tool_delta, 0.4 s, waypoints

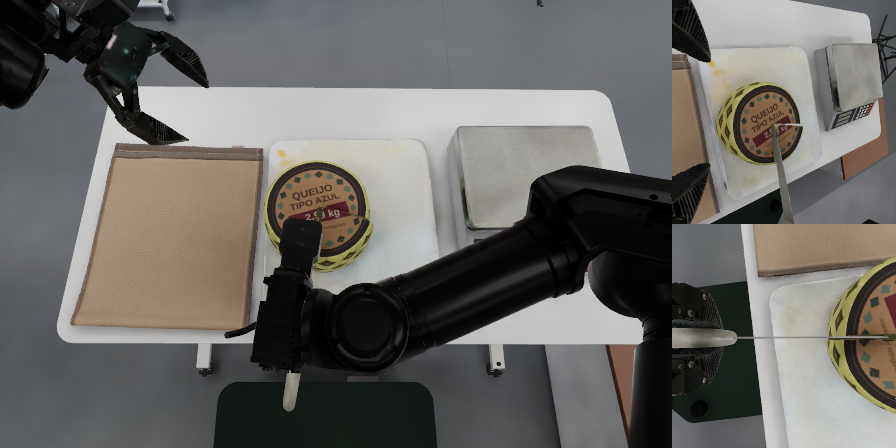R -48 702 91, 0 100 6, 99 0 -11, 16. L -191 565 395, 63 76 -13, -20 0 -98, 94. Camera 866, 1 93 37, 100 -1 0

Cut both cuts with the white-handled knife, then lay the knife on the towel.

R499502522500500499484 L500500500500500500501
